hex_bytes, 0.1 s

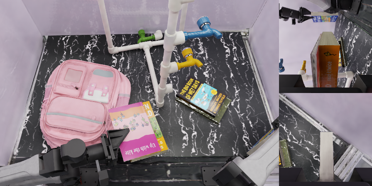R 443 729 274, 34 89 29, 63 1 -78, 24. L -69 756 286, 94 16 30, -15 99 -6, 30. Camera 953, -2 86 51, 100 3 0

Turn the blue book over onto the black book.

8546E681093E82D883FFF800800800800800800FFF
